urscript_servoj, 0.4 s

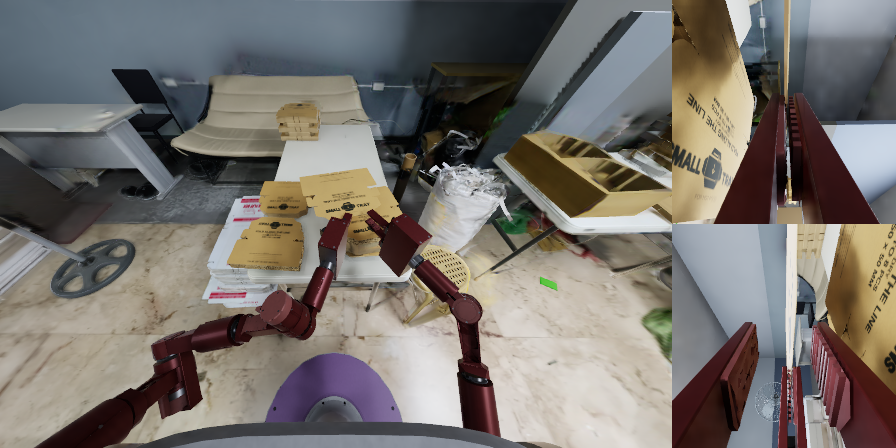R joints 106 -95 -91 -117 53 42 40, 540 -107 230, 84 55 0, 0 0 -100, 28. L joints 41 90 -18 -111 -135 -69 29, 546 -38 224, 94 -33 0, -1 -1 100, 1. Camera 186 -2 637, 63 -1 -77, 0 -100 1
servoj([1.8434, -1.6575, -1.5862, -2.0386, 0.9280, 0.7351, 0.6903]) # right
rq_move(177) # right
servoj([0.7151, 1.5633, -0.3140, -1.9290, -2.3577, -1.2009, 0.5065]) # left
rq_move(252) # left

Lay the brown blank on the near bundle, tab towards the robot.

servoj([1.8460, -1.6655, -1.5746, -2.0816, 0.8916, 0.7731, 0.7285]) # right
servoj([0.7209, 1.5799, -0.3359, -1.9382, -2.3669, -1.2000, 0.5382]) # left
rq_move(255) # left
